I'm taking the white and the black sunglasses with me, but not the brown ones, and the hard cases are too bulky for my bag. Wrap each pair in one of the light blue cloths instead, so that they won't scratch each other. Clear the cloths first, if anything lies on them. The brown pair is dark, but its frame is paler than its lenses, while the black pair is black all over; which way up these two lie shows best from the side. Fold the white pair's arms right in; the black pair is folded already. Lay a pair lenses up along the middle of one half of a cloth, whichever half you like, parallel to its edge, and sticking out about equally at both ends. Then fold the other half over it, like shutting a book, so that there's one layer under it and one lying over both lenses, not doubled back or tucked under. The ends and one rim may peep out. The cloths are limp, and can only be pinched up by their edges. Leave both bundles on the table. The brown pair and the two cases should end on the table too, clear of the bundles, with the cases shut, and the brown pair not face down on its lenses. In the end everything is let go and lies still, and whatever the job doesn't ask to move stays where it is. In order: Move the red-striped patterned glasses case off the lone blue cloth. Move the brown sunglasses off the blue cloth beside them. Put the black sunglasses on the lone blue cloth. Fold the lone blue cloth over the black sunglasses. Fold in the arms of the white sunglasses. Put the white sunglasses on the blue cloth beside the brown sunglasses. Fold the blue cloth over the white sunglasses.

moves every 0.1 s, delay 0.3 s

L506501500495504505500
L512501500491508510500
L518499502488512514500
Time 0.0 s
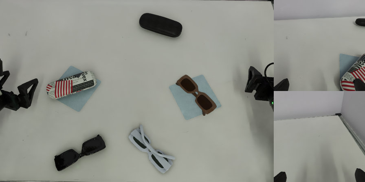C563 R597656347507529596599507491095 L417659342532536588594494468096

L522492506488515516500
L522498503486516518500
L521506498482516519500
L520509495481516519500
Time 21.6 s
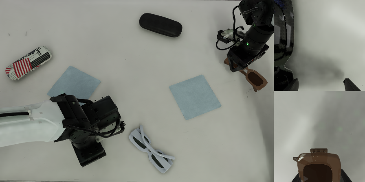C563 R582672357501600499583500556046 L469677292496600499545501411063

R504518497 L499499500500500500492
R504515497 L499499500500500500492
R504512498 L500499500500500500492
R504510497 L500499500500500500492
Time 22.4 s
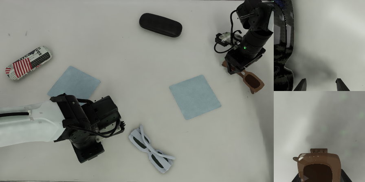C563 R582676358501600500583499556046 L469677292496600499545501411041

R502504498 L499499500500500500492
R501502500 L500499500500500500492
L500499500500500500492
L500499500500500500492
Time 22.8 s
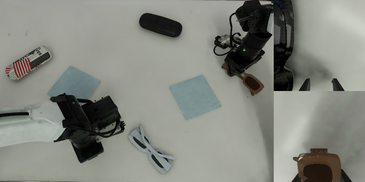C563 R582678356501600499581500558046 L469677292496600499545501411030

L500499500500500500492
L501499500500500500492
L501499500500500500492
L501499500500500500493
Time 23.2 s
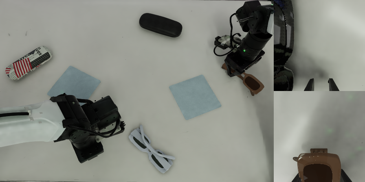C563 R582678357501600499581500558046 L469677292496600499545501411018

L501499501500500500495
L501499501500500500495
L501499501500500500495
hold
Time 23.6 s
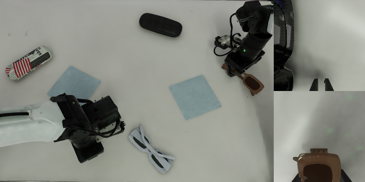C563 R582678357501600499581500558046 L469677292496600499545501411006

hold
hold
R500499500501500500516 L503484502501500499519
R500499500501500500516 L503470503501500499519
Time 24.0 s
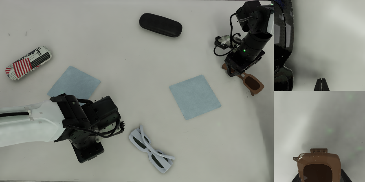C563 R582678357501600499581500558046 L469677292495600498545501411000

R500499500500500500512 L504458505501500499515
L512459516501502498526
R500498501 L516465525501504499525
R500498502 L516477527500506500516
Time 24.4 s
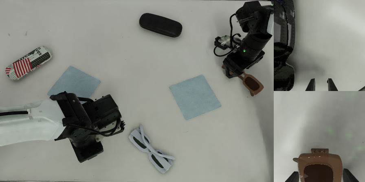C563 R582678356501600499581500558060 L469673292495600498545501411018

R500485502 L514491532499506503527
R500472502 L513501531497507505527
R500463502 L514502531497508504517
R500462501 L511501526498507503500
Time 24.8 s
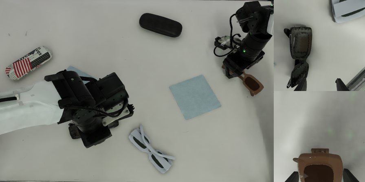C563 R582678356501600499581500558060 L477662301500600501542501409052

R501462499501500500519 L504501514499506502500
R501463497501500500519 L498502505498504502500
R501462498502500500513 L497503500498503502500
R500462499 L498503501
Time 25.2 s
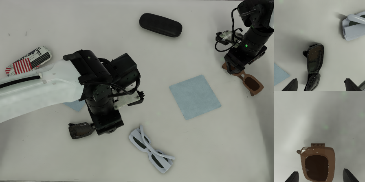C563 R582673357501600498581500558067 L482662310498600500538501407069

R500463499 L499503502
R500466499 L500503503
R500468500 L500503503
R500469500 L500503502
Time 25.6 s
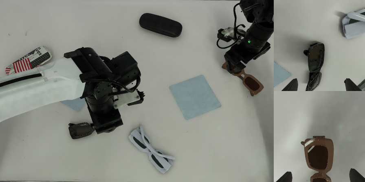C563 R582668357501600497581500558079 L481662309496600499536501407069

R500469500
R500472499
R500475499
R500477499
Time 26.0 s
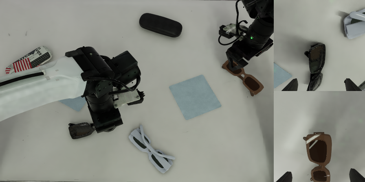C563 R582664357501600498581500558079 L481662310496600499535500406069

R500478500503500500500
R500478501503500500500
R500479501503500501500
R500481501503500501500
